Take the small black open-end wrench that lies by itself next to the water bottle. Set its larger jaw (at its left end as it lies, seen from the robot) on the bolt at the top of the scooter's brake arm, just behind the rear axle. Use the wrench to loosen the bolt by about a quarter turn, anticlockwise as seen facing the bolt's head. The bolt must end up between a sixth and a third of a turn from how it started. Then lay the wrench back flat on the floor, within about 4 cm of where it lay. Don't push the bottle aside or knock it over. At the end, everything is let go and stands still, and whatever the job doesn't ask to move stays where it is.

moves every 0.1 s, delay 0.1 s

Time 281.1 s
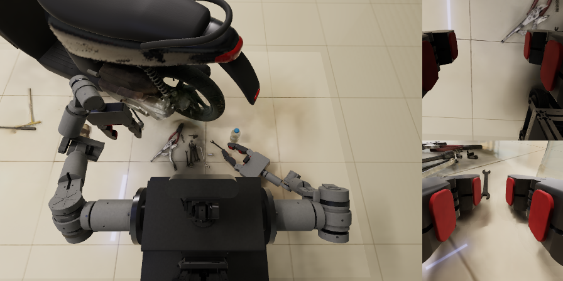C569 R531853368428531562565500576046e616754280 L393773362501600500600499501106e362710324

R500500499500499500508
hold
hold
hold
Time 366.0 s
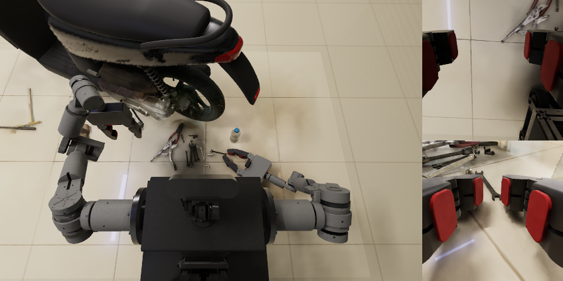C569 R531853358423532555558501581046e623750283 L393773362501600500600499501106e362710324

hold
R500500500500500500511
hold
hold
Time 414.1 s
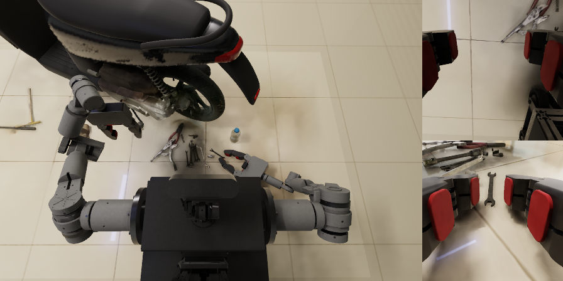C569 R525852356422532553556501583052e622751283 L393773362501600500600499501106e362710324

R504500498
R503500498500501500509
R502500500500501500505
R502500502
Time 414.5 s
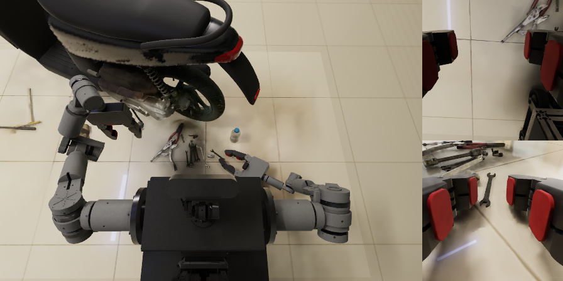C569 R526852355422532554557501582045e623751282 L393773362501600500600499501106e362710324

R502500502500501500513
R502500502
R502500503500502500500
R502500502500502500515
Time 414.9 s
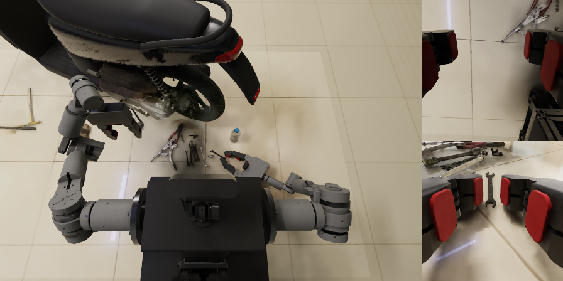C569 R527853355422532554557501582046e623751282 L393773362501600500600499501106e362710324

R502500502
R502500502500501500509
R501500503
R501500503
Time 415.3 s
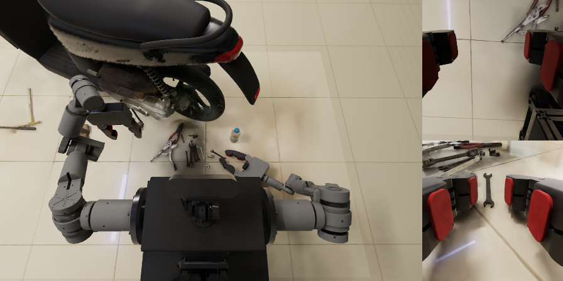C569 R527852356423532555559502581043e623751282 L393773362501600500600499501106e362710324

R502500503501501500513
R501500501
R500500500500500500508
hold
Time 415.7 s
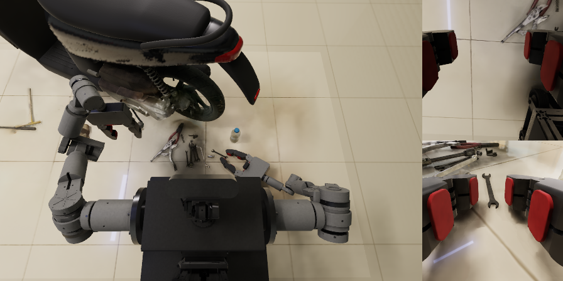C569 R528853357424532557560501580052e623751281 L393773362501600500600499501106e362710324

hold
R500500500500500500515
hold
R500500500500500500505
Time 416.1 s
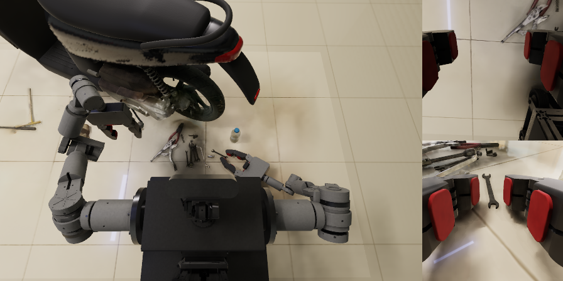C569 R528853357424532557560501580045e623751281 L393773362501600500600499501106e362710324

R500500500500500500512
hold
R500500500500500500509
hold
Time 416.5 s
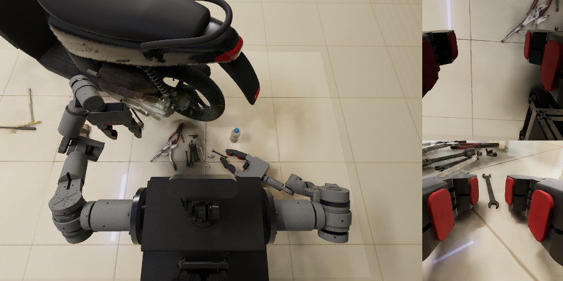C569 R528853357424532557560501580053e623751281 L393773362501600500600499501106e362710324

hold
R500500500500500500513
hold
hold
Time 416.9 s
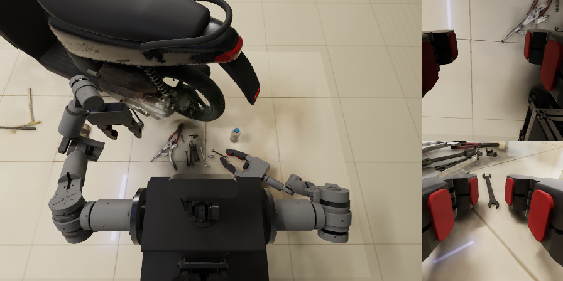C569 R528853357424532557560501580045e623751281 L393773362501600500600499501106e362710324

R500500500500500500515
hold
R500500500500500500507
R500500500500500500505
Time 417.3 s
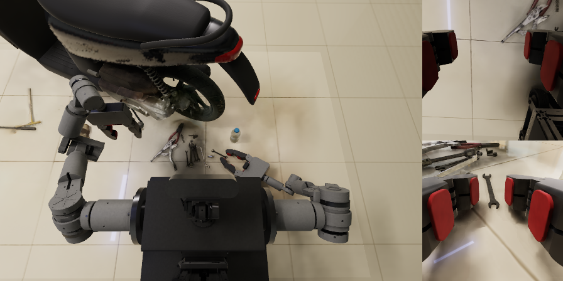C569 R528853357424532557560501580053e623751281 L393773362501600500600499501106e362710324

hold
R500500500500500500514
hold
hold
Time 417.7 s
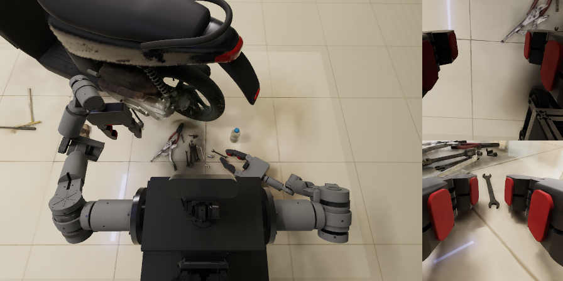C569 R528853357424532557560501580045e623751281 L393773362501600500600499501106e362710324

R500500500500500500514
hold
R500500500500500500508
R500500500500500500505
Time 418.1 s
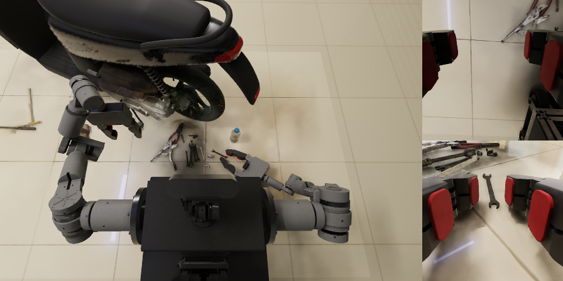C569 R528853356424532557560501580053e623751281 L393773362501600500600499501106e362710324

hold
R500500500500500500513
hold
hold
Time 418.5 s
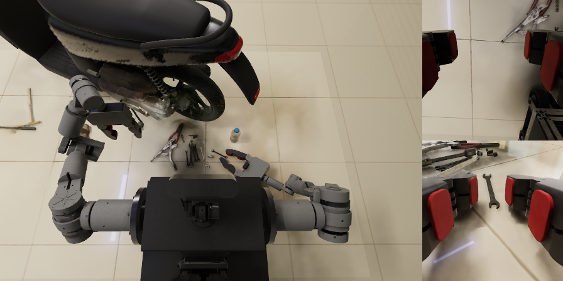C569 R528853356424532556560501580045e623751281 L393773362501600500600499501106e362710324

R500500500500500500515
hold
R500500500500500500507
R500500500500500500505
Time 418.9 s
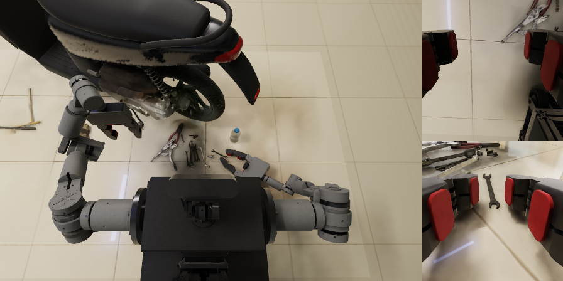C569 R528853356424532556560501580053e623751281 L393773362501600500600499501106e362710324

hold
R500500500500500500516
hold
hold
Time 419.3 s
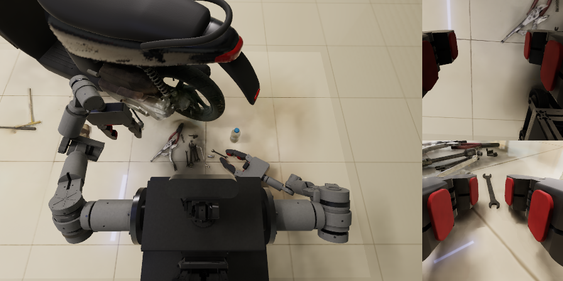C569 R528853356424532556560501580046e623751281 L393773362501600500600499501106e362710324

R500500500500500500514
hold
R500500500500500500507
R500500500500500500506
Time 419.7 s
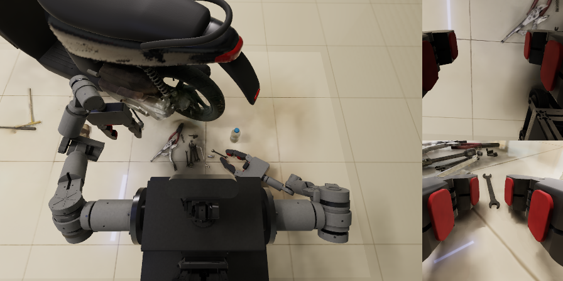C569 R528853356424532556560501580052e623751281 L393773362501600500600499501106e362710324

hold
R500500500500500500513
hold
hold
